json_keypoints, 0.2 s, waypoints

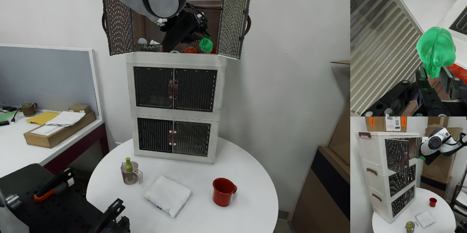R 696 -99 641, 85 -40 -35, 11 78 -62, 25. Camera 24 -371 624, 79 47 -40, 51 -86 2
{"arm": {"points": [594.9, -50.7, 683.8, 693.8, -116.5, 655.5, 698.8, -81.2, 627.3]}}

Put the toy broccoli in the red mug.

{"arm": {"points": [584.4, -45.1, 649.7, 681.8, -106.8, 614.8, 686.0, -90.5, 603.6]}}
